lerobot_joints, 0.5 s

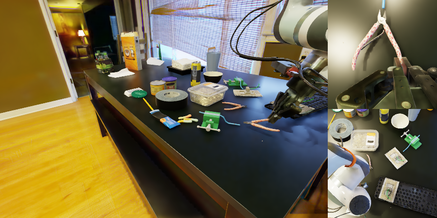R joints 11 17 -23 -159 120 154 18, 312 -63 31, 33 23 -91, 55 -83 -1, 7. Camera 165 514 327, 71 -54 -45, -62 -78 -5
{"j1.pos": 11.1, "j2.pos": 17.2, "j3.pos": -22.7, "j4.pos": -159.3, "j5.pos": 120.0, "j6.pos": 153.6, "j7.pos": 18.0, "grip.pos": 8}

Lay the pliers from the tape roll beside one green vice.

{"j1.pos": 11.6, "j2.pos": 20.1, "j3.pos": -20.9, "j4.pos": -156.6, "j5.pos": 118.9, "j6.pos": 155.0, "j7.pos": 21.8, "grip.pos": 0}
